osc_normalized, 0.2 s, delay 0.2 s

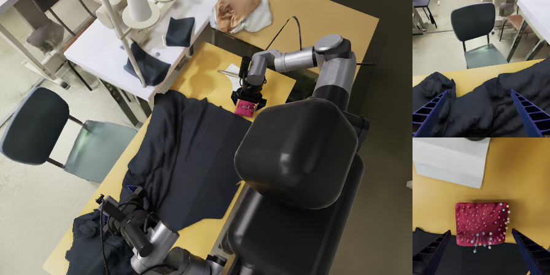R 239 -443 37, 0 0 -100, -98 -22 0, 102. L 442 223 254, 82 -12 -57, -14 -99 2, 103. Camera 139 137 1059, 18 -31 -94, -87 -50 0

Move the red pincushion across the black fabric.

[-0.001, 0.000, -0.029, 0.000, 0.000, 0.000, -0.91, 0.000, 0.000, 0.000, 0.000, 0.000, 0.000, -1.00]
